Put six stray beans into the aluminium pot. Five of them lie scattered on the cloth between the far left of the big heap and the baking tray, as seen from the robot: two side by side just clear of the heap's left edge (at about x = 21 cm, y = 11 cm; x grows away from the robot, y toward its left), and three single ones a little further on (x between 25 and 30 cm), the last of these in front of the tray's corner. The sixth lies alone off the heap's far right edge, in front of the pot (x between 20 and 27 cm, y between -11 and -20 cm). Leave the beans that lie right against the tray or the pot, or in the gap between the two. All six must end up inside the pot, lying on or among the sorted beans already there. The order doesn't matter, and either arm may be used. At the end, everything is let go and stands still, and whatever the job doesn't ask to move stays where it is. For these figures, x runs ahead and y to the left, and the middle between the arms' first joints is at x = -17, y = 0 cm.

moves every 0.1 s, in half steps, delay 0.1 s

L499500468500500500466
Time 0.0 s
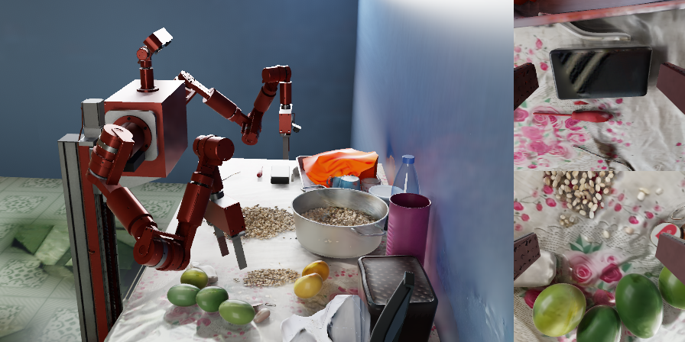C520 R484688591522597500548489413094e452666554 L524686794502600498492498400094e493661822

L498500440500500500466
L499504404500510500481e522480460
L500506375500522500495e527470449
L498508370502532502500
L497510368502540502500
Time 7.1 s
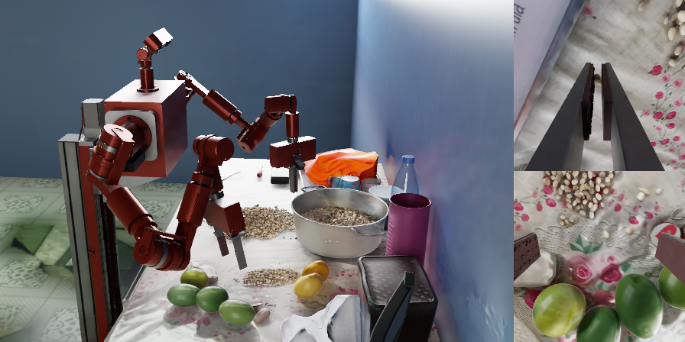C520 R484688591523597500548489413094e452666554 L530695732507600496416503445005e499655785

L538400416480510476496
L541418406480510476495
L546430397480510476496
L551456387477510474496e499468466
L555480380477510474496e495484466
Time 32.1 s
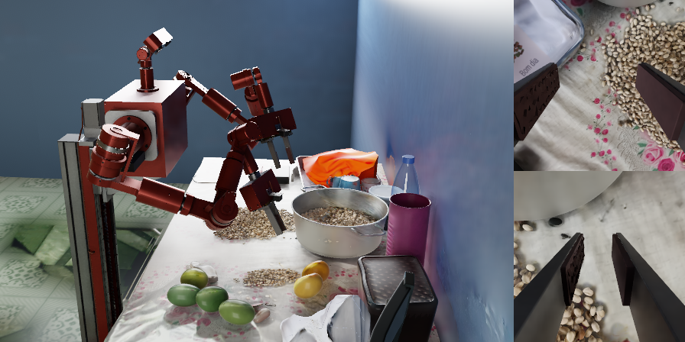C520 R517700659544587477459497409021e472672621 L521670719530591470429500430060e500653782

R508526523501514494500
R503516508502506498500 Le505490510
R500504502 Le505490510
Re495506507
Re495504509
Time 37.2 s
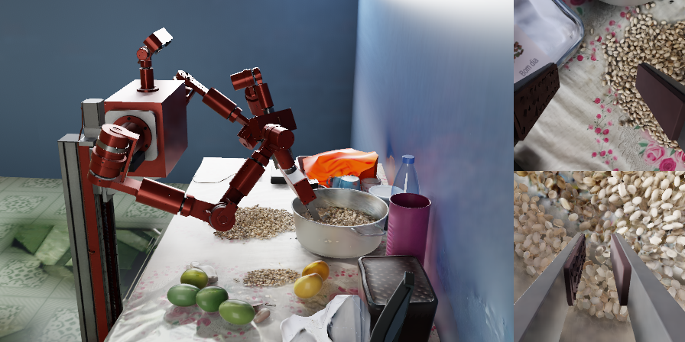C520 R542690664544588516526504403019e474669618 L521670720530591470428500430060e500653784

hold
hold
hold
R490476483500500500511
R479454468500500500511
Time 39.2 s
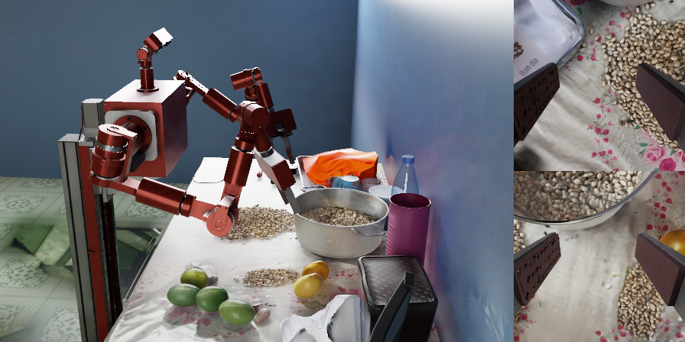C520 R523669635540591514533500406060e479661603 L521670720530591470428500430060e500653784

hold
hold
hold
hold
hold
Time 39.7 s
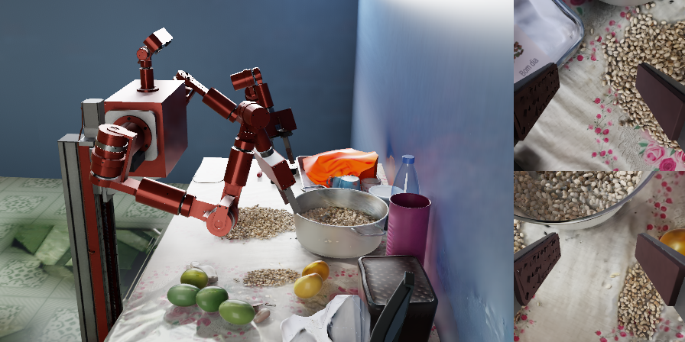C520 R523669635540591514533500406060e479661603 L521670720530591470428500430060e500653784

done
